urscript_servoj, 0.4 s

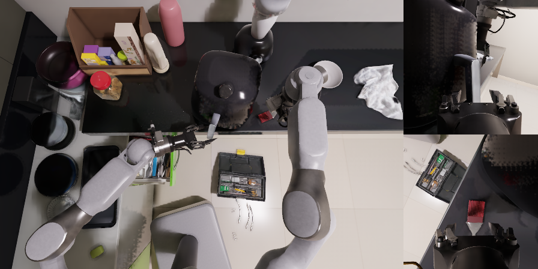R joints -125 -48 59 31 38 35 -82, 575 -591 64, 2 -9 -100, 98 22 0, 69. L joints 153 81 -108 -63 -96 4 33, 563 -308 91, 3 -97 -22, -98 -8 19, 61. Camera 398 -214 863, 21 -6 -98, -28 -96 0
servoj([-2.1754, -0.8379, 1.0285, 0.5460, 0.6549, 0.6141, -1.4329]) # right
rq_move(55) # right
servoj([2.6771, 1.4181, -1.8869, -1.1018, -1.6721, 0.0650, 0.5759]) # left
rq_move(79) # left

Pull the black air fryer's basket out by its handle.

servoj([-2.1744, -0.8370, 1.0200, 0.5602, 0.6438, 0.6065, -1.4105]) # right
rq_move(57) # right
servoj([2.6767, 1.4178, -1.8862, -1.1027, -1.6725, 0.0645, 0.5742]) # left
rq_move(202) # left
